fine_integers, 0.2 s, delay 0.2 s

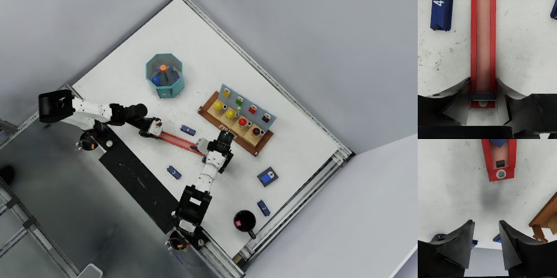R 303 -220 68, -1 1 -100, 97 22 -1, 40. L 193 100 19, 31 -70 -64, -91 -41 1, 40. Camera 116 -321 1487, 15 16 -98, 72 -70 0
30300,-21961,6827,-19451,-24439,-47,3995,19340,9996,1949,20930,-13506,9709,3999

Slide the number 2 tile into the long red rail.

30134,-29261,7154,-20392,-23223,744,4606,19353,10007,1952,20931,-13507,9706,0
